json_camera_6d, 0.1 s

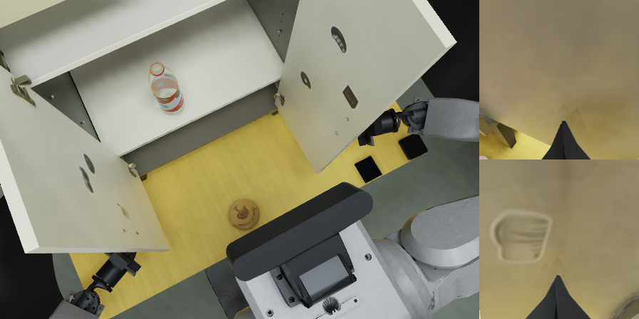R 243 -70 1056, -97 20 13, -21 -98 -7, 0. L -259 205 1085, 57 -71 41, 78 63 0, 0. Camera 1351, 0 -22 -98
{"right": {"position": [0.243, -0.070, 1.056], "rotation": [-0.112, 0.096, -0.989, -0.207, -0.976, -0.071], "gripper": 0.000}, "left": {"position": [-0.259, 0.205, 1.085], "rotation": [0.261, -0.319, -0.911, 0.776, 0.631, 0.001], "gripper": 0.000}}

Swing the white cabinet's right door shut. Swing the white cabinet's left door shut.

{"right": {"position": [0.242, -0.069, 1.055], "rotation": [-0.111, 0.098, -0.989, -0.213, -0.974, -0.073], "gripper": 0.000}, "left": {"position": [-0.260, 0.204, 1.084], "rotation": [0.287, -0.323, -0.902, 0.771, 0.636, 0.017], "gripper": 0.000}}
